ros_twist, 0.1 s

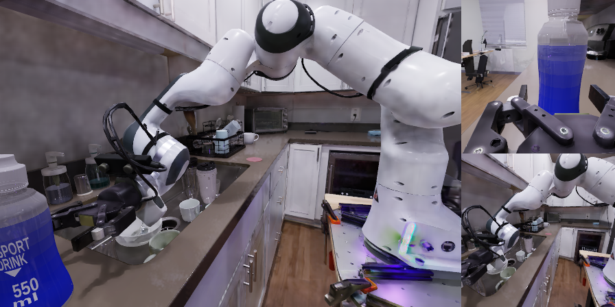R 566 405 97, -15 99 2, 99 15 -1, 88. Camera 217 538 293, 36 -90 -23, -93 -37 -1

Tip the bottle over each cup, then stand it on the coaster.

twist: {linear: {x: -0.006, y: 0.042, z: -0.002}, angular: {x: 0.00, y: 0.00, z: 0.00}}
gripper: {position: 0.088}
